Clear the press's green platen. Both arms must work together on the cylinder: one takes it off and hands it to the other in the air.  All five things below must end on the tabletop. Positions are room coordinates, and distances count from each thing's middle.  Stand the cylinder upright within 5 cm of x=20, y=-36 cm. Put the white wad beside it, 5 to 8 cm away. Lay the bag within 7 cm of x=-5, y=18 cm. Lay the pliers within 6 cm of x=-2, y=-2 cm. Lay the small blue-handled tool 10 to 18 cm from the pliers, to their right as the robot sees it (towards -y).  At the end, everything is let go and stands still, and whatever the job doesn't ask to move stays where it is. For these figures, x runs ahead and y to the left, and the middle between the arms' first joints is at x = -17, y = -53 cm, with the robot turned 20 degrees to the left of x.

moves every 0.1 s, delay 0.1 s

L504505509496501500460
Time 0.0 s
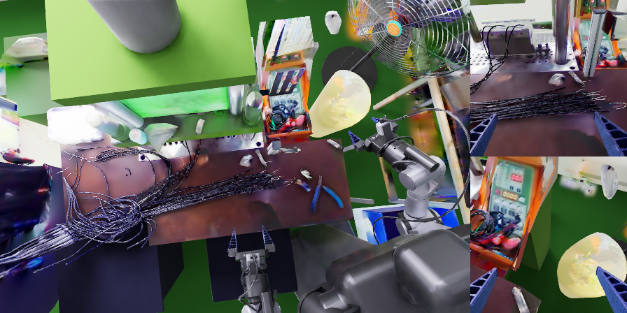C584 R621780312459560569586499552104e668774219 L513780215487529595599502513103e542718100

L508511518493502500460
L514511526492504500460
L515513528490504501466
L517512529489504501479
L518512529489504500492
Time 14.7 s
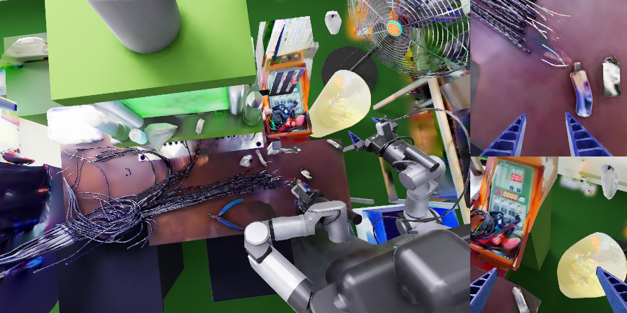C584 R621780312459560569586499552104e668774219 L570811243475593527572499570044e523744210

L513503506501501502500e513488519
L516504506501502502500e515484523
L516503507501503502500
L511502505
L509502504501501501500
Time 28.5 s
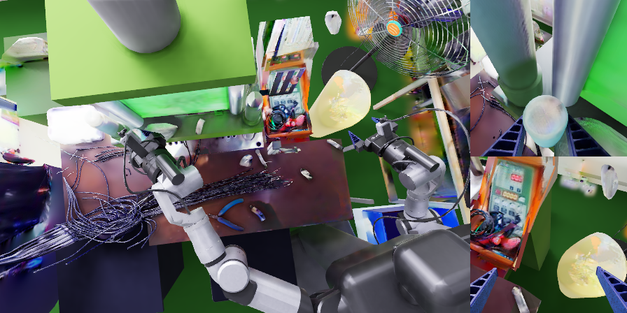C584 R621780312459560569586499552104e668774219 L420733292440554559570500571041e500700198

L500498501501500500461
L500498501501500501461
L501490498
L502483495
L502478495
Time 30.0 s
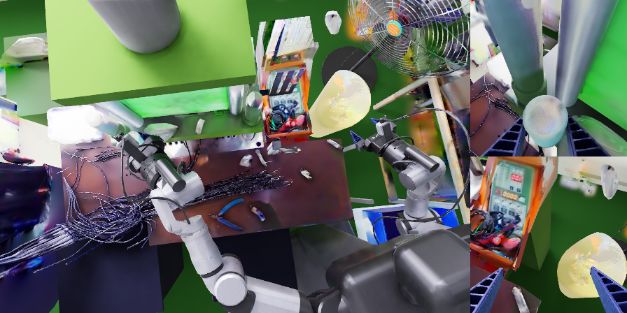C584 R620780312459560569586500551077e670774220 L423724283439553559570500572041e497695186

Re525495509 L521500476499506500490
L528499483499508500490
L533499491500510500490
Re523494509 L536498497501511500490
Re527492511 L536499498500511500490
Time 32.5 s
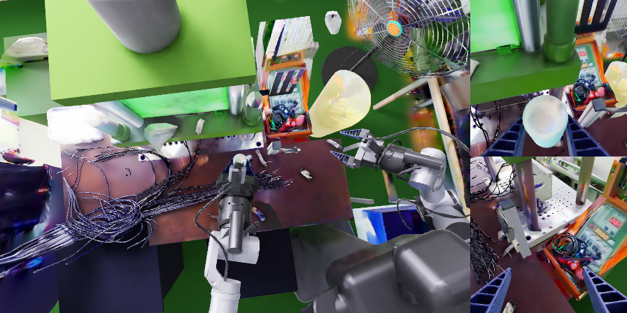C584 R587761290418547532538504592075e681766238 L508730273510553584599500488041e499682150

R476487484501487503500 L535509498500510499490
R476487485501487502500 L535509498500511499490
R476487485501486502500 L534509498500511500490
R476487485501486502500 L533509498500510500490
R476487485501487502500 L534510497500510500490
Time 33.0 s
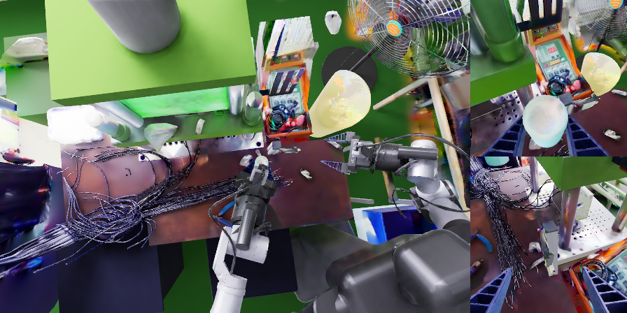C584 R572752280409541508510502599075e674763246 L527735272527553580595500468041e497683152

R476487485500488502500 L533510497500510499490
R486494492500493501500 L520506499500506499490
R489496493500494500500 L516505499500504500490
R488495491500493500500 L519506499501505500490
R487494492500493501500 L520506499501506499490e496511506
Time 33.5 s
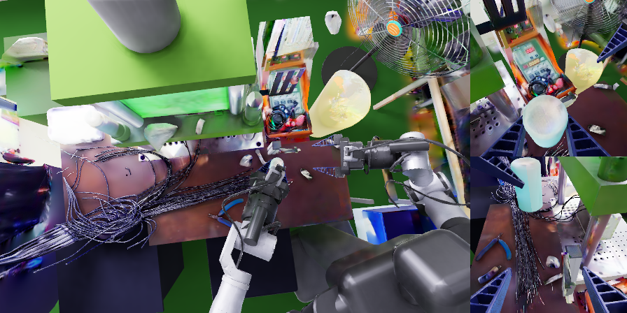C584 R564747275407537496495500600075e669760251 L537738271536553577591500458041e496686155

R491497495499495500500 L514505499500505500490e496511505
R494498496499496499500 L511504499500503500490
R495498496500497499500 L510503499500503500490
R495499497500498500500 L509502499
R497500498500498500500 L507502500500502500490
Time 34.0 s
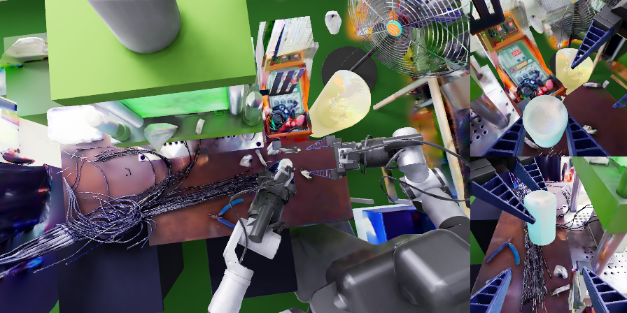C584 R559745272407536488487499599075e665758254 L543741271540553574588500452041e495689158

R498500499499498499500 L507501500
R498500499 L505501500500502500490
R498501498500499499500 L506501499
R498501498500498499500 L505501500500501500490
R498501500 L505501500
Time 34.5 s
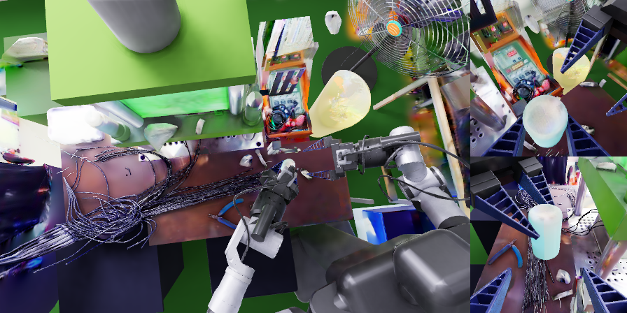C584 R558743271408535485483499599075e663758255 L546741271542553573587500450041e494690159

R500502501 L502501500
R502503501
R502503501
R502503501
R502503501
R502502501
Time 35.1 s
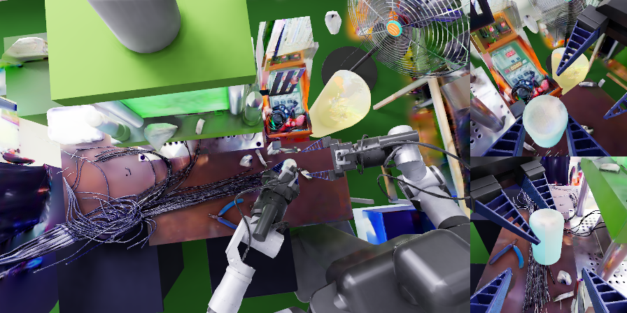C584 R558744271408536484483499599075e663757255 L546742271542553573587500450041e494690159

hold
hold
hold
hold
R492503498
R483506496
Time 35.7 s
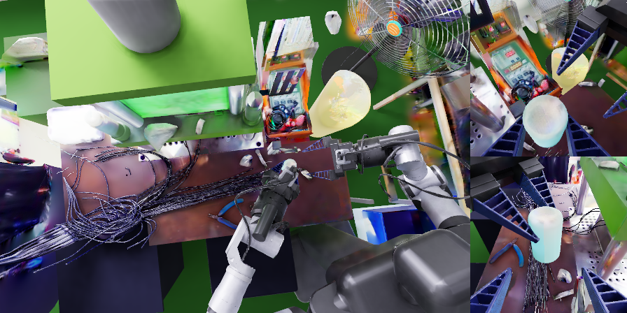C584 R557744271408536485484499599075e662757255 L546742271542553573587500450041e494690159

R480508495
R482507496
R485506497
R488504498e499497504
R491504499e502495505
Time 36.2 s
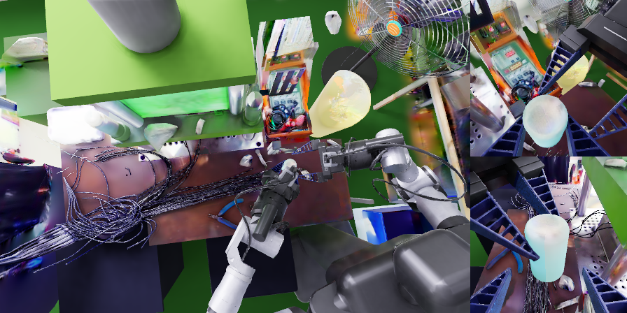C584 R548747269408536484483499599075e658758255 L546742271542553573587500450041e494690159

R493504499
R494504499
R494502499
R494502499
R494502499e501496504
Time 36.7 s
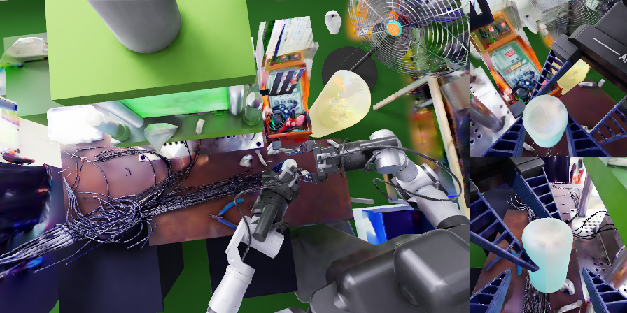C584 R545749268408536485483499599075e658757256 L546742271542553573587500450041e494690159

R494502500e503495505
R497503501500500500460
R499501500499500500460
R500501500500500500460
R500501501500500500460
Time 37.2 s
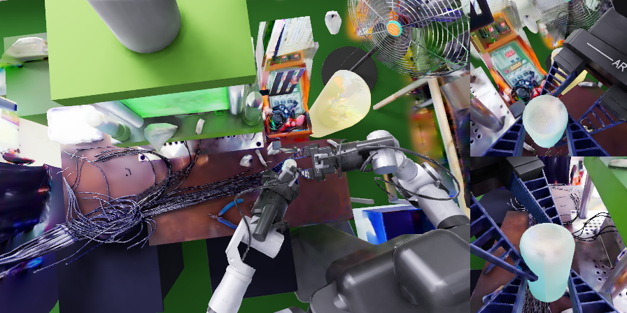C584 R544749268408536484483500599041e658756257 L546742271542553573587500450041e494690159

R500501500500500500460
R500501500500500500460
R500501500500500500460
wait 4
L500499500500501500518
L500499500500501500518
L500500500500500499515
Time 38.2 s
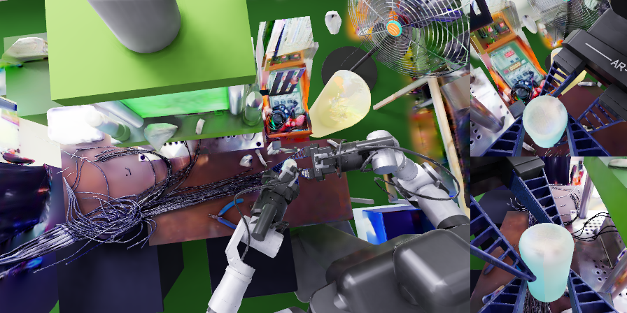C584 R544750268408536484483500599041e658756257 L546741271543553573586500449055e494690159

hold
hold
hold
hold
L497492495
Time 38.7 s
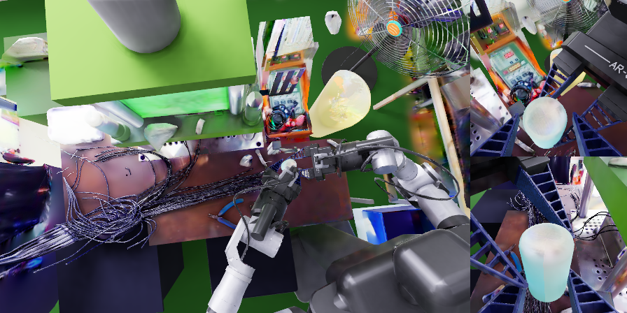C584 R544750268408536484483500599041e658756257 L546741271543553573586500449058e495689157

L494482490
L487476489501498501540
L483476488501497501540
L477481495501495500531
Re504496504 L471487502501492500513
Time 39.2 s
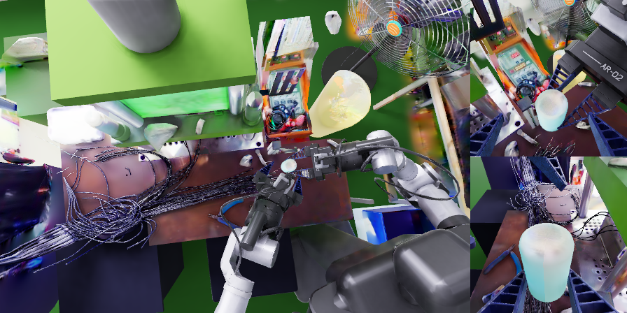C584 R544750268408536484483500599041e659757256 L539731266540553575588500453099e499681150

R505510498e510502498 L468491506500491500500
R510521497500502499490 L468493507501491500500
R512529496500504499490 L467494507501490500500
R513530495500504500490 L466496507500490500500
R514532494499503500490 L466496507501490500500
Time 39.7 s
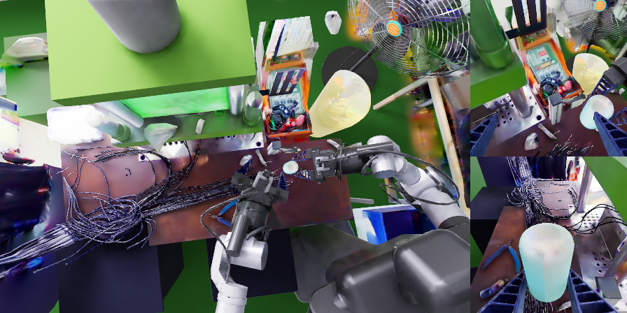C584 R548759267407536489487499599041e665761251 L522728269526552581595500469103e501678147

R514532495499503500490 L467496507501490500500
R514533496500504500490 L467498507501490500500
R514533496500504500490 L468497507501490500500
R513533496499504499490 L468499507501490500500
R513533497499504499490 L468499508501491500500
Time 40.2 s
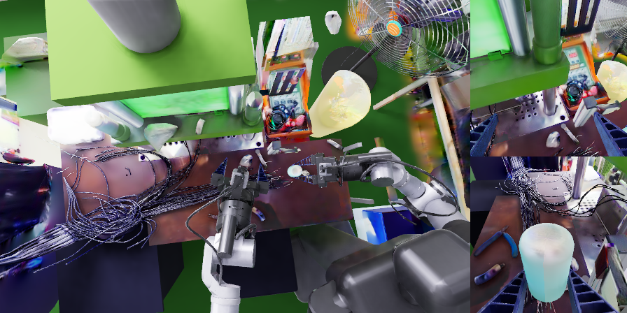C584 R554776265407536495495500600041e674767239 L504727272510551586599501488103e501678148

R513532497500504500490 L468500508501491500500
R514534499499505500490 L467500507501490500500
R514535501499505499490 L468502507501490500500
R513535502499505499490 L468503507501491500500
R512534504499506500490 L468503507501491499500
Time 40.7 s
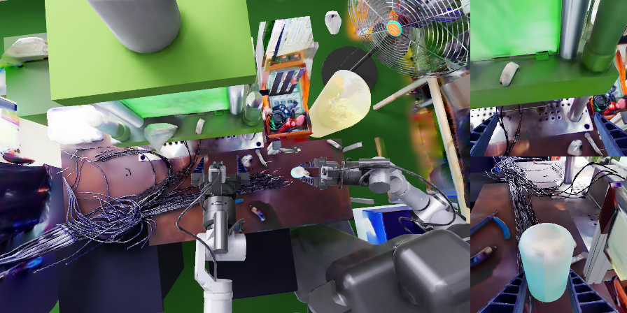C584 R560792266406535503503499600041e680770228 L486727276495549587600501505103e499682151

R512534505499506500490 L467503507501490499500
R511533508499507499490 L468504507500490500500
R510532512499507499490 L469505507500491500500
R507528517499508500490 L469504507502491500500
R505526522499508500490 L468505507502490500500
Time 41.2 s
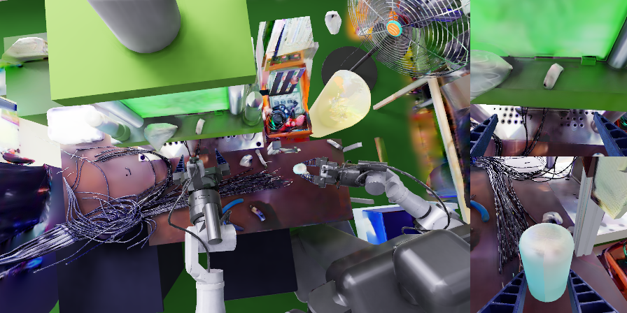C584 R565809273408535516517500599041e682771223 L467730279477548585597501525103e495690156

R502521527500508500490e498498513 L469507507500490499500e493526512
R501517530500508500490e497497519 L470507507500491499500e493527513
R500510517500504500490 L481503503501494499500
R500513510500502499490 L485503503501495500500
R500517509500502500490 L483503504501495500500
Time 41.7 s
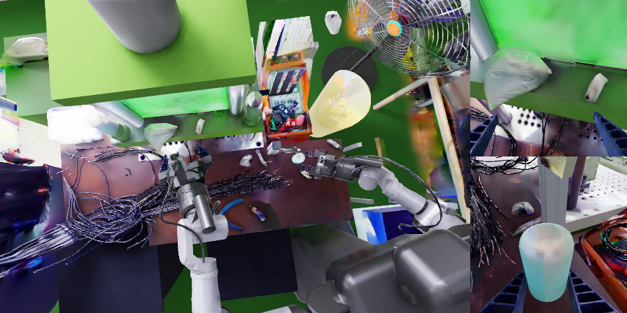C584 R565815283410535524526499597041e680770227 L456733281467548582593501537103e493698161

R500517508e502494519 L484505504501495499500
R500514506500502499490e504492521 L487503503501496500500
R501511503 L491503502
R500508499 L492503502500498500500
R502507501 L493502502500497500500
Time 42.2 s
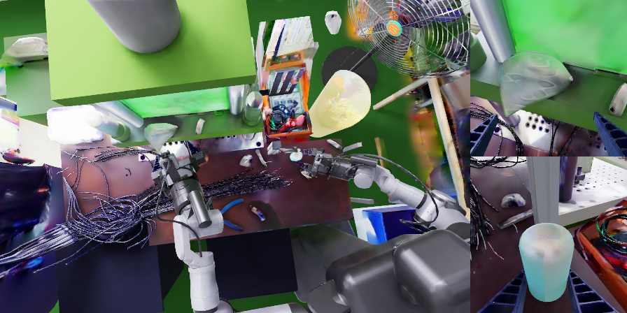C584 R565822285410535526528500596041e680768234 L449735283461547579590501543103e492701164

R503506502e505491518 L495502502
R502506502e506489522 L495501502
R502506501 L495501502500499499500
R501505499 L496501502
R503505501 L497502501500498500500
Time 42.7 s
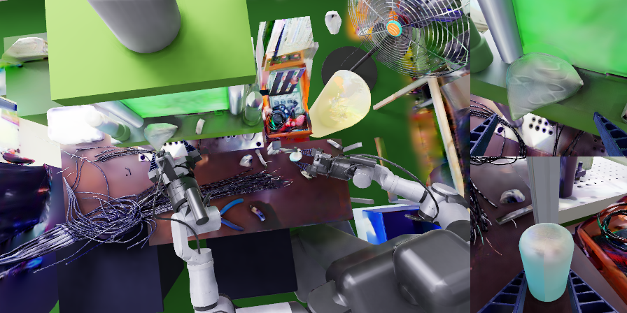C584 R565824285410535526528500596041e681765240 L446736283460547578589500546103e492703166

R503504502e502490517 L497501501
R502503502e502491516
R502502501
R502501500
R502501502
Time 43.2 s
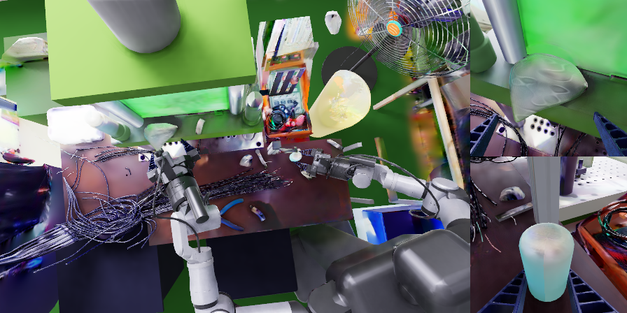C584 R565824285410535526528500596041e681763243 L445736283459547578588500547103e492703166

R502501502
hold
hold
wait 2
L497504506
L493508513
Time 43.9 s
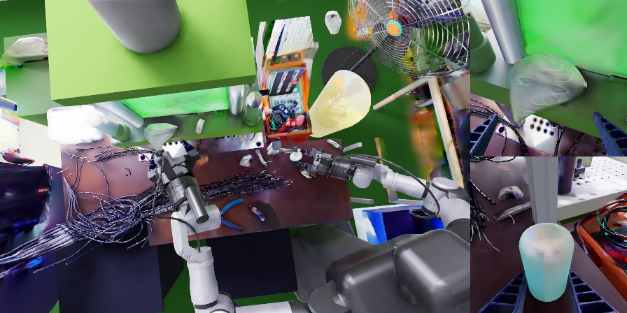C584 R565825285410535526528499596041e681763243 L445736284459547578589500546103e492705168

L490510517
L487509518
L488510518
L489510518
L492507514
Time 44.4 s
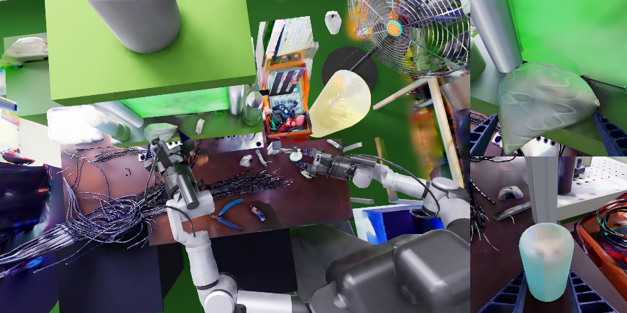C584 R565825285410535526528499596041e681763243 L439743294459548578589500546103e493711179

L493504510
L496501505501500500494
L499500502501500500494
L499499500501500500487
L499500500500500500487
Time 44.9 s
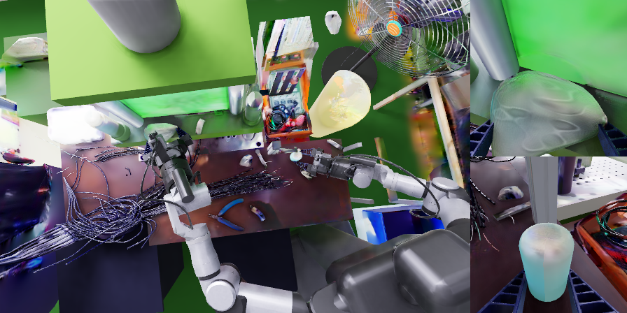C584 R565825285410535526528499596041e681763243 L438744296459547578589500546093e494712183

L499500500500500500487
L500499500500500500487
L500499500500500500487
L500499500500500500487
L500499500500500500487
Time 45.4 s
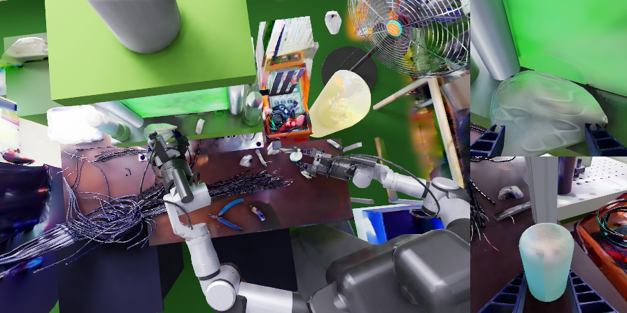C584 R565825285410535526528499596041e681763243 L438744296459547578589500546073e494712183

L500499500500500500487
L500500500500500500494
L500500500500500500494
L500491497500500500494
L501483495500500500504
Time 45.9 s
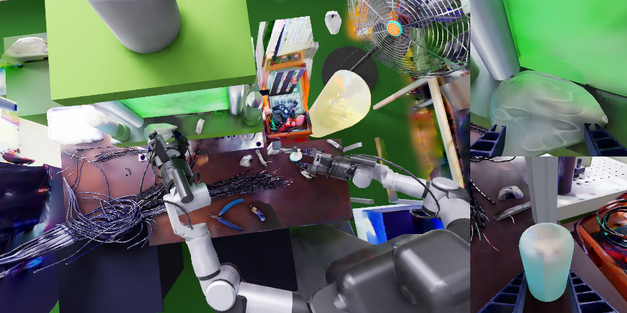C584 R565825285410535526528499596041e681763243 L438743296459548578589500546073e494712182

L502477495
L503479496
L502488498
L501496500
hold
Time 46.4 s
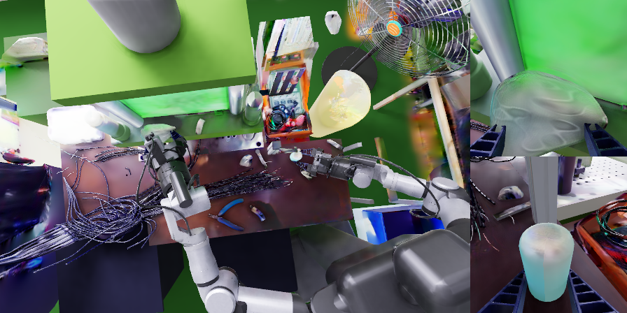C584 R565825285410535526528499596041e681763243 L439735294459547578589500546073e493708179

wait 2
L502501489
L504501478
L505505471
Re500494509 L507509469500499500500
Re500494510 L508516470
